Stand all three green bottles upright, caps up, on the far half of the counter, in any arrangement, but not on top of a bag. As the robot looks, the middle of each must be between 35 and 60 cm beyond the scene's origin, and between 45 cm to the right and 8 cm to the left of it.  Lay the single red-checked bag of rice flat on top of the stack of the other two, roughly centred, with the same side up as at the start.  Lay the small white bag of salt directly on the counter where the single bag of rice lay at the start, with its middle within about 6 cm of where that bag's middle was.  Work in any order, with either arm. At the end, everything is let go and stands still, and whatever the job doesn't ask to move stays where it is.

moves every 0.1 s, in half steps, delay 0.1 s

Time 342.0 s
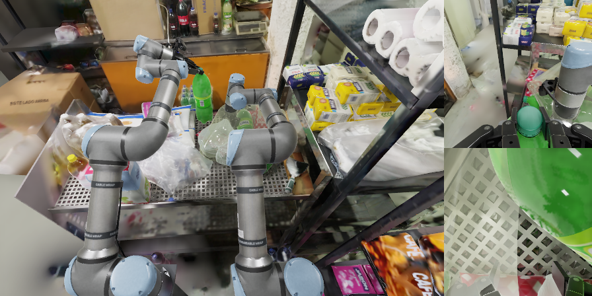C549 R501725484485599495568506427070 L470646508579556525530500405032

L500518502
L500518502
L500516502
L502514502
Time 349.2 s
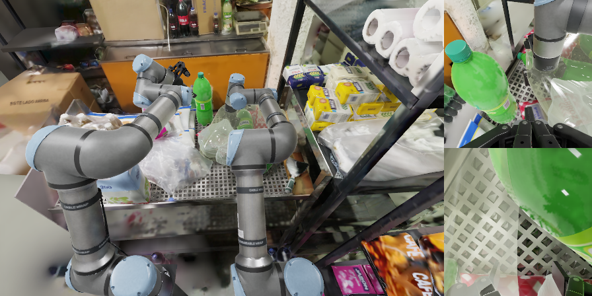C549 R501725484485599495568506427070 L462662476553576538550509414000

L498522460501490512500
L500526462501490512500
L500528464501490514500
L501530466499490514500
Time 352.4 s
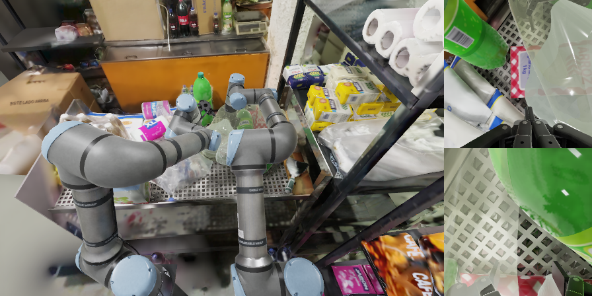C549 R501725484485599495568507427070 L464701458503589545566532432000

L504552494499490512500
L504550494499492512500
L502548496499492512500
L502544496498492510500
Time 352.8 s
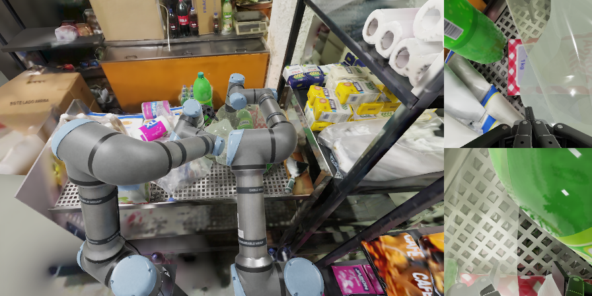C549 R501725484485599495568507427070 L464707458497589545567535435000

L502540496498492510500
L502536496498492508500
L502534498500494508500
L502532498500494508500
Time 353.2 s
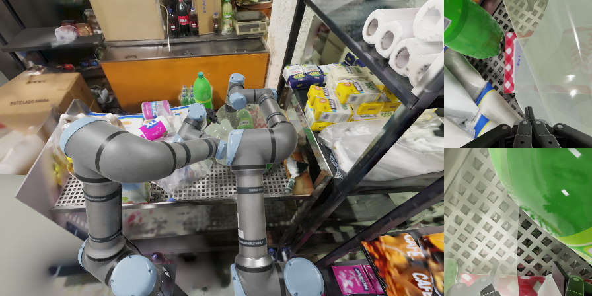C549 R501725484485599495568507427070 L464712457492589545568538437000

L502528498500496506500
L502524498500496506500
L502522498498496506500
L500520498498496506500
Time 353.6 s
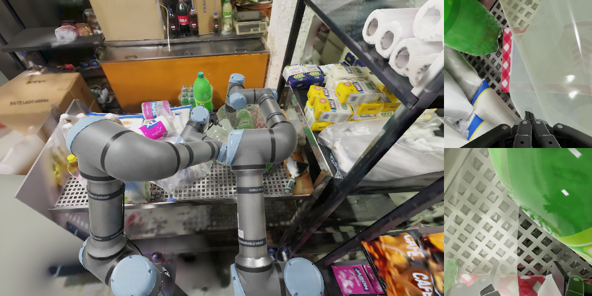C549 R501725484485599495568506427070 L465715457489589545568540438000

L500518498498496504500
L500516498
L502514500500498504500
L502514500
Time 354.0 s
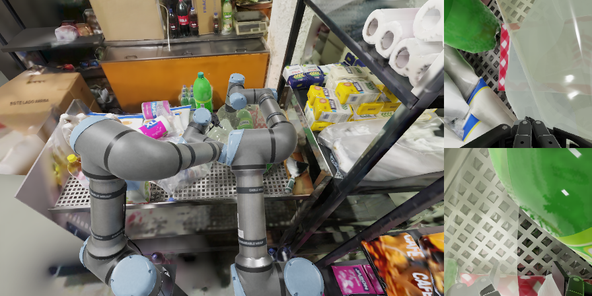C549 R501725484485599495568506427070 L465717457487589544568540439000

L502512500
L500512500500498504500
L500512500
L500512500
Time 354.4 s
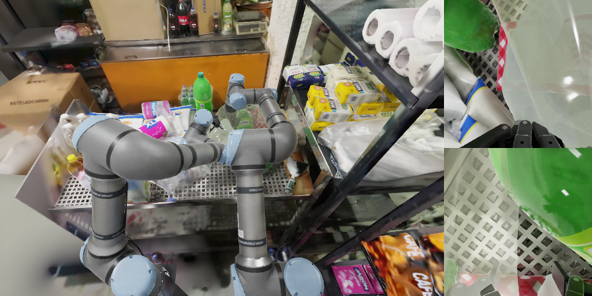C549 R501725484485599495568506427070 L465719457485589544568541440000

L500510500
L500510498500498502500
L500510498
L500510498500498502500
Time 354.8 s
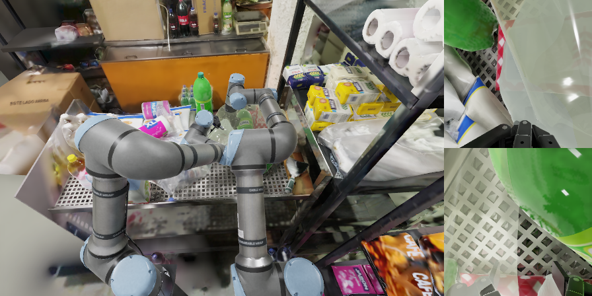C549 R501725484485599495568506427070 L465720457484588544568542440000

L500510500
L500510500498498504500
L500510500
L500508500
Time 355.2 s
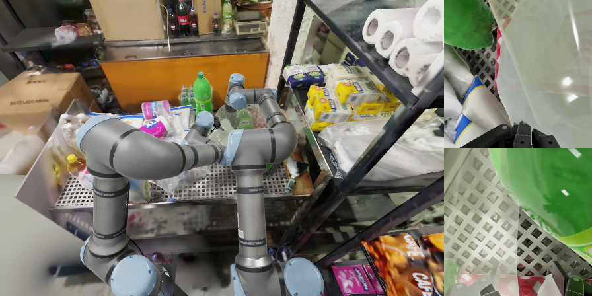C549 R501725484485599495568506427070 L465721456483588544568542440000

L502506500
hold
hold
hold
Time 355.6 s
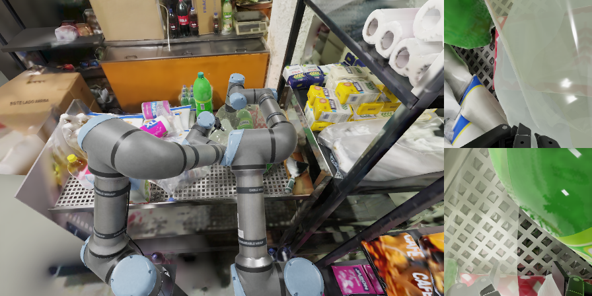C549 R501725484485599495568506427070 L465722456482588543568543440000

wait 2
R496510496504498496500 L502512502
R492518492508498494500 L502524502
R489526488510498490500 L504534504500498500500
R487528487513498487500 L506540504
R485532487513498487500 L506544502
R485532487513498487500 L506544502
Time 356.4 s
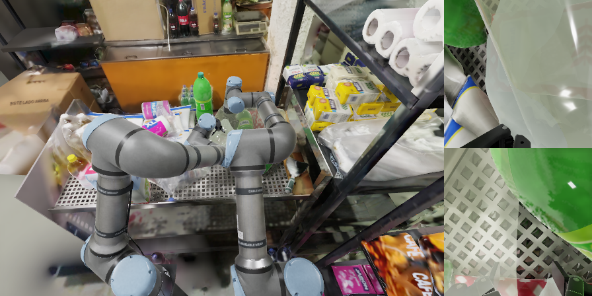C549 R500728483489599498569506428070 L466725457482588543568543441000

R487532489510498490500 L506544502
R492532490508500494500 L504542502
R494524494506500496500 L502532500
R492516490 L502522502
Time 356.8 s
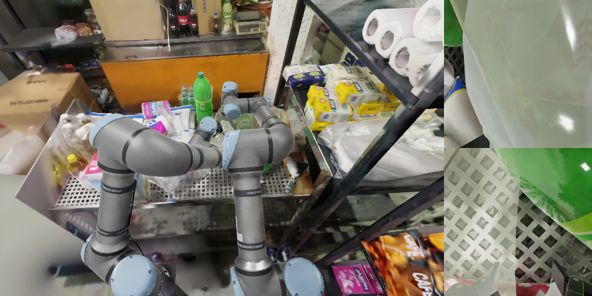C549 R499732482493600502570507429070 L466730457482588543569543441000

R487508489 L502514502
R487502489 L502508502
R485500487 L502504502
R485498487
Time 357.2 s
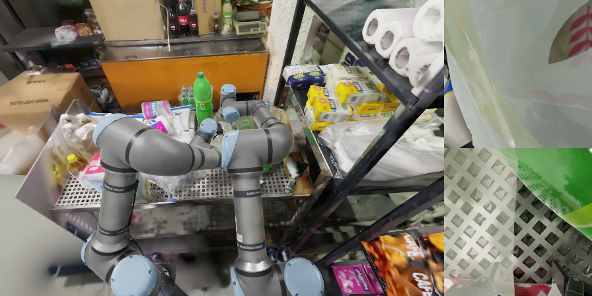C549 R498734481494600504570507429070 L467733457481589543568543441000

R485496487
R487496487
R485496487
R485496487
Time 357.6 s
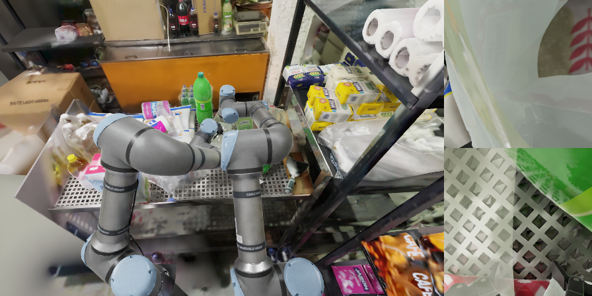C549 R496734479494600504570507429070 L467733457482588543569543441000

R485498487
R488498491
R485498489
R485498489
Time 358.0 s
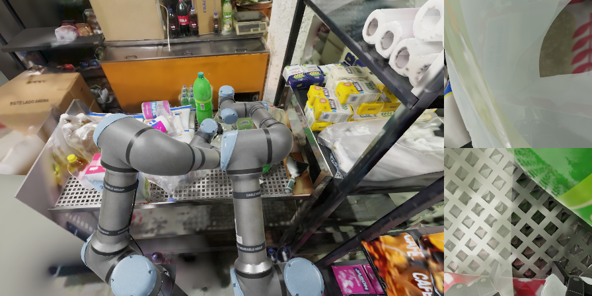C549 R496734478494600504570507429070 L467733457482588543569543441000

R483498489
R483498489
R483498489
R483498489
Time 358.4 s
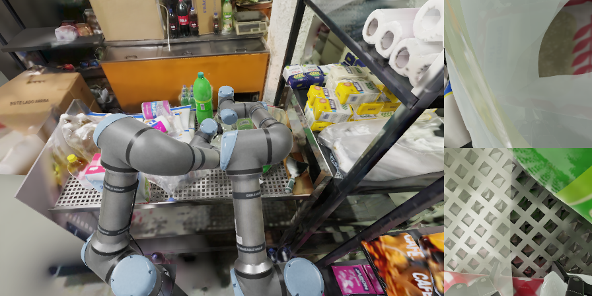C549 R495734477494600504570507428070 L467733457481588543569543441000

R481498487
R483498489
R481500487
R481500487
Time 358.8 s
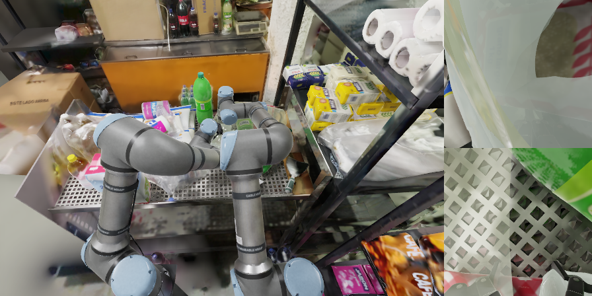C549 R495734477495600505569507428070 L467733457481588543569543441000

R479500487
R479500485
R477500485
R475500483
R475500483
R475500483
R475500483
R475500483
R475500483
R475500483
R475500483
R475500483
R475500483
R475500483
R475500483
R477500483
R477500483
R477500483
R477492483 L502486500
R477484483 L502474500
R477480483 L502468500
R475468483 L504456502
R477462485 L506448504
